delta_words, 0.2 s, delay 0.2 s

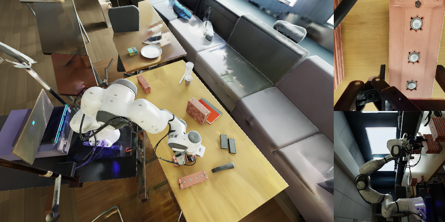R 148 1059 299, 0 100 0, -35 0 94, 72. Camera 1173, 1 84 54, 100 -1 0

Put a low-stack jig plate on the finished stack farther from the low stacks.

R left 13 up 26 away 26 tipaway 0 open 17
